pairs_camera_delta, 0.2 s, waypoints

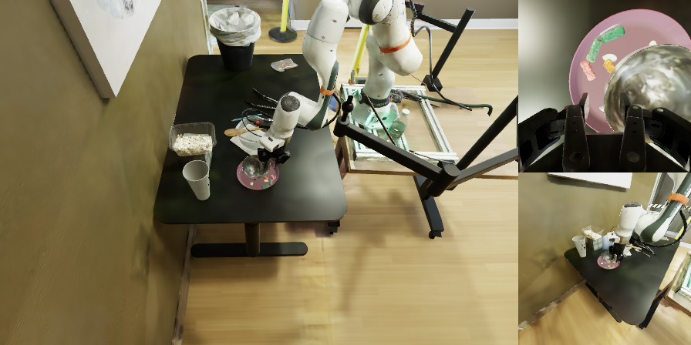R 47 -32 1247, -17 59 79, -99 -10 -14, 40. Camera 1037, 0 -60 -80

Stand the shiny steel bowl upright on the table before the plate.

position x=-2 y=+3 z=+1 rotation rx=-0.3 ry=+0.5 rz=+1.3 grip=-40
